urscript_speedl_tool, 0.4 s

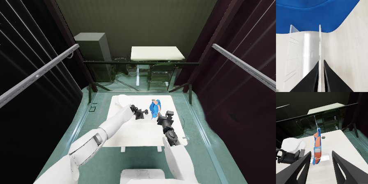R 201 637 344, 4 34 94, 98 19 -11, 53. L 57 859 421, 55 84 -1, -2 0 -100, 11. Base. Camera 912, 0 74 68, 100 0 0

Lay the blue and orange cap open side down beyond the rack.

speedl(in_tool([0.005, -0.033, 0.063, -0.06, 0.01, -0.01]), a=5) # right
rq_move(102) # right
speedl(in_tool([-0.002, -0.002, 0.000, 0.00, 0.00, 0.00]), a=5) # left
rq_move(255) # left
set_base([0.000, 0.000, 0.000])
